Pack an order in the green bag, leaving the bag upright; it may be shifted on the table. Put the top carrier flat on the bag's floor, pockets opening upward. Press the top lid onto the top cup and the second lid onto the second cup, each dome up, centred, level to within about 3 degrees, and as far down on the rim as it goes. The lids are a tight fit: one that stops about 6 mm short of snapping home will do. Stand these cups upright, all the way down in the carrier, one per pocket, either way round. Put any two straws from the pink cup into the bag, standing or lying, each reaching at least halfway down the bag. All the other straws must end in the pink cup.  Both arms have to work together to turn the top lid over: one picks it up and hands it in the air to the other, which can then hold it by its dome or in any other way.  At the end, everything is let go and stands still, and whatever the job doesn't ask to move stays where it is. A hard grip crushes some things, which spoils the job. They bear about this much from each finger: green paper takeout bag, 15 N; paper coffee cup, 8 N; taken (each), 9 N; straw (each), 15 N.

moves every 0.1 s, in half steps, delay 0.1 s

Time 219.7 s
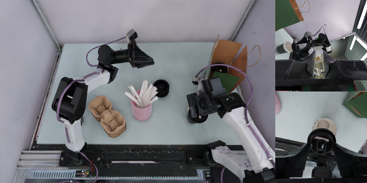C560 R565697343489589544597501523070 L511650379598479495479405477022

R506500499
hold
hold
hold
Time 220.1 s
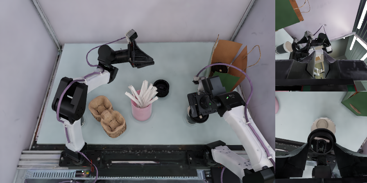C560 R566697343491590543598500521070 L511650379598479495479405477022

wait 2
L498488487511494494500
L499478475522488490500
L506470448535480489510
L515460423544476486510
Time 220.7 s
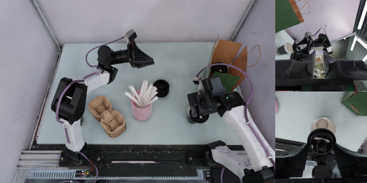C560 R566697343491590543598500521070 L511649379598478498478406473023

L517464432539482487508
L521478433536480493500
L524502442529478498500
L529522436524474501500
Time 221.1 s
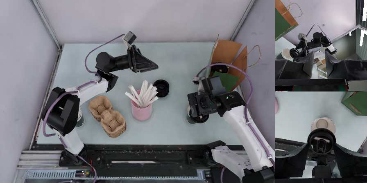C560 R566697343491590543598500521070 L514642366596472500476415453032

L535526427520478504513
L536532430519480508513
L535544436514482511509
L526546460508484512500
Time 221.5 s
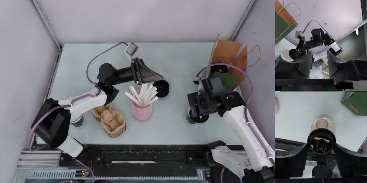C560 R566697343491590543598500521070 L519644353596473505480420443044

L528556461504486513500
L527560456503488517500
L532568443502490519500
L524554452501494515500
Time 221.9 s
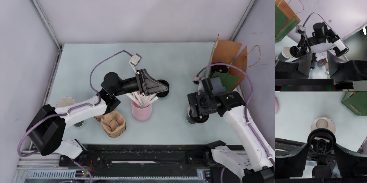C560 R566697343491590543598500521070 L524650345597478509488421440044

L521554455501494515500
L521564457501494516500
L525574446500496520500
L520558451501500516500
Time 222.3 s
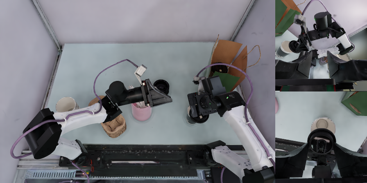C560 R566697343491590543598500521070 L527657337598485511495421439044

L511560455503498517512
L505566456506498520512
L503580444508500522509
L503562452507502518500
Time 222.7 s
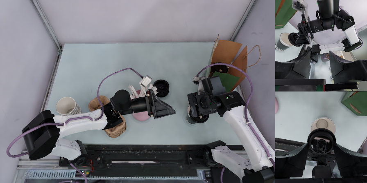C560 R566697343491590543598500521070 L529665329599494511503422438055

L504568458511502518500
L505572462515500519500
L507584453518500522500
L506570458513502519500
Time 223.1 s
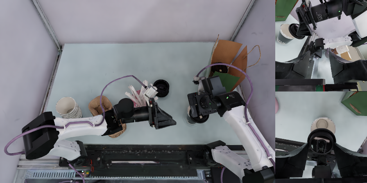C560 R566697343491590543598500521070 L530674322599503511509425434055

L514576472519500518509
L519584485527496520509
L523594486529496520507
L536600495535498517500
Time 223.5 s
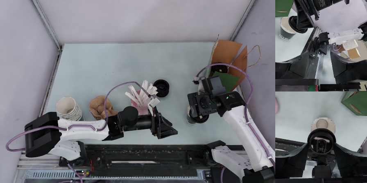C560 R566697343491590543598500521070 L532683317599511512516433427064

L544588515543496510500
L540560522538496503500
L546542534540494496500
L555516543544496486500
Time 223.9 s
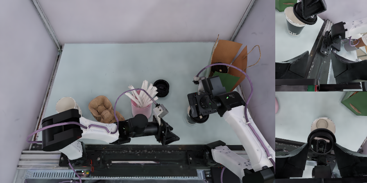C560 R566697343491590543598500521070 L536700318596522516525448418064

L560502547540496481500
L561510555542496482500
L555508562542494482500
L554506568541494480500
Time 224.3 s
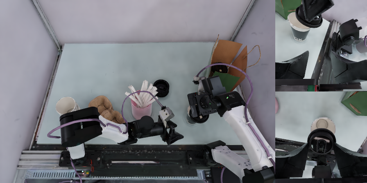C560 R566697343491590543598500521070 L543707324596518521526463411064

L546516574541492480500
L541520571540492481500
L534518564538492481500
L527508550532494484500
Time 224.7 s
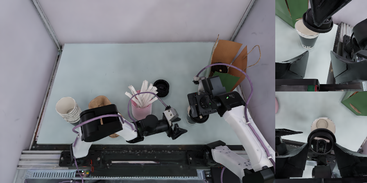C560 R566697343491590543598500521070 L549714334596512527529478407064

L520500543528494483519
L517496538526496483519
L514498533523496484514
L510506531519496487500
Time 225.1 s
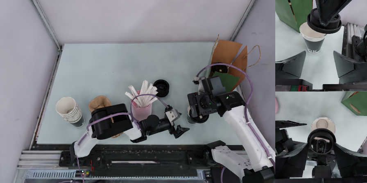C560 R566697343491590543598500521070 L552717339595505531531489406082

L507506526516496489500
L508502522514498489500
L506502522512498490500
L506504522512498490500
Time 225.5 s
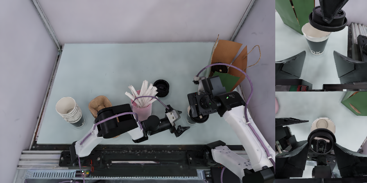C560 R566697343491590543598500521070 L554719342594501533533495406083

L504506521512498492500
L503504517510498492500
L502502513505500493500
L500498508504500493500
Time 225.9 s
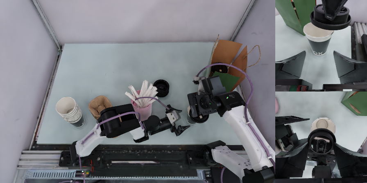C560 R566697343491590543598500521070 L554720344594500534534499406083

L500496508502500492500
L500498508502500492500
L501500506502502492500
L501500506501502494500
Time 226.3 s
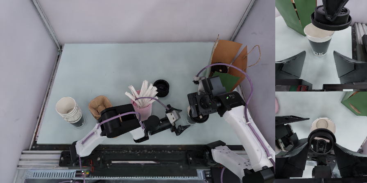C560 R566697343491590543598500521070 L554720344594498535535500406083

hold
hold
L503496495
L504500493
